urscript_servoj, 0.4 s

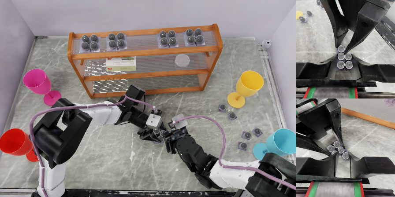R joints 51 88 15 45 19 11, 250 -76 35, 78 44 -44, 48 -87 -2, 35. L joints -36 121 65 -5 66 58, 249 -49 28, -37 -86 -35, -92 38 2, 50. Camera -4 -7 852, 44 1 -90, 2 -100 -1
servoj([0.8897, 1.5400, 0.2681, 0.7917, 0.3319, 0.1914]) # right
rq_move(155) # right
servoj([-0.6232, 2.1168, 1.1308, -0.0951, 1.1435, 1.0126]) # left
rq_move(114) # left

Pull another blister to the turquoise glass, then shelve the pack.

servoj([0.8888, 1.5467, 0.2478, 0.7799, 0.3400, 0.1928]) # right
rq_move(156) # right
servoj([-0.6305, 2.1165, 1.1305, -0.0923, 1.1454, 1.0109]) # left
rq_move(128) # left
